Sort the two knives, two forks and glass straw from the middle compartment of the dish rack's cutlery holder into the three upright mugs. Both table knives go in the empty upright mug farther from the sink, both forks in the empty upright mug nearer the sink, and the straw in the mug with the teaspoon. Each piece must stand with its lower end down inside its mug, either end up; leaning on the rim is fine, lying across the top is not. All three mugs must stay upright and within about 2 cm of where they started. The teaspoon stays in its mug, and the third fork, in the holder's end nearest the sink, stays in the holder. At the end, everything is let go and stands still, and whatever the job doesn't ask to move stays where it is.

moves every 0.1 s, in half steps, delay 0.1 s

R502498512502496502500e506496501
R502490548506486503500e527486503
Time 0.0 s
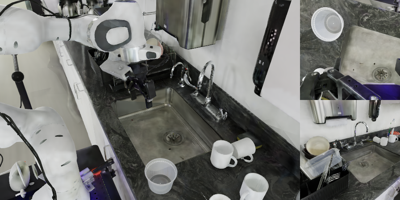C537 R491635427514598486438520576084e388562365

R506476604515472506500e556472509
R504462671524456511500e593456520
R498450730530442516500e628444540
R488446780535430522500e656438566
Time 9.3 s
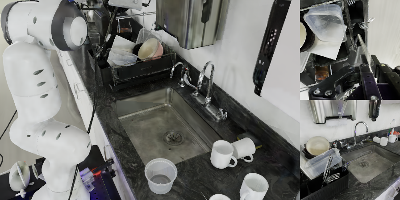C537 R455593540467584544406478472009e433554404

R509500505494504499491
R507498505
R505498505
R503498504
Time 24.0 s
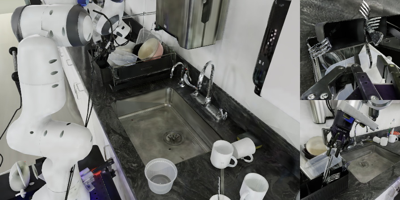C537 R442648562479589541468455583030e432561421

R505496526
R505486520
R504494514
R503506506
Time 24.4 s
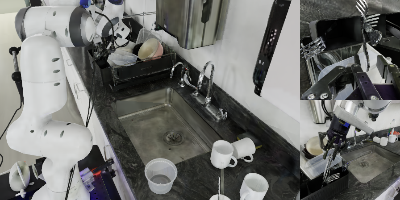C537 R442646564480588543468453582030e432562424

R500512502
R500512500
R498506500
hold
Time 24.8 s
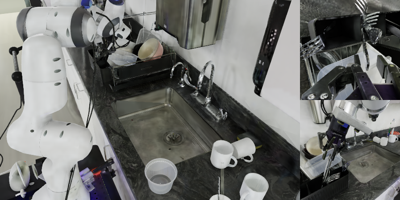C537 R443647565479588542468453583030e433563425

hold
R499496496
R499498496
R499500496
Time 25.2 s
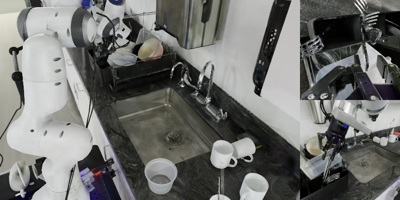C537 R443647565479588542468453582030e433563425

R499500496
R499500496
R499500496
R499500496
R499500496
R499500496498500500470
R499498496498500500470
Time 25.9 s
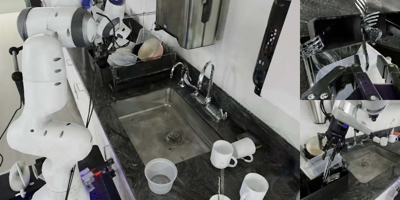C537 R442647565479588542467453582026e433563425

R499498496500500500473
R502498498500500500483
R502498498500500500493
R500496500
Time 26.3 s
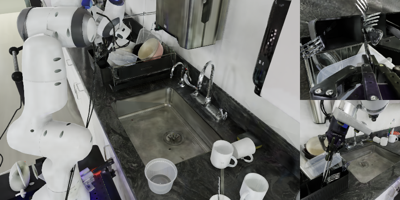C537 R442648565479588542467454582004e433563424

R511474489
R521452479
R529414458
R531386442
R540370436
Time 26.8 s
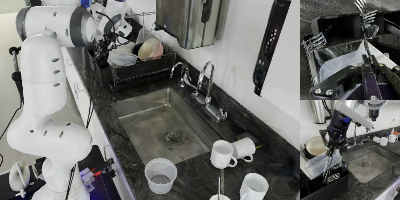C537 R446639562478588542468453582004e433561420

R550366433
R560370436
R569376441
R572380446
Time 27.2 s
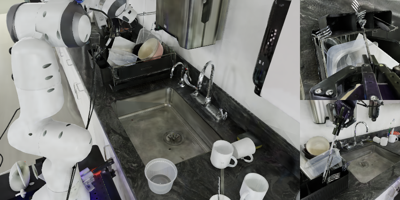C537 R453618552477588542468452582004e433556411

R572382452
R572384452
R572386452
R567418443499500494496
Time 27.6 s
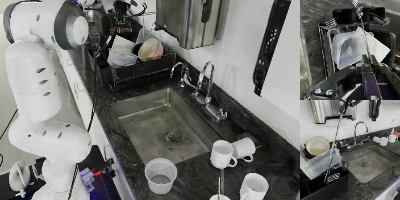C537 R463599544477588542468452582004e433554405

R562450433497502494496
R557476426497502494496
R552494419
R549504411
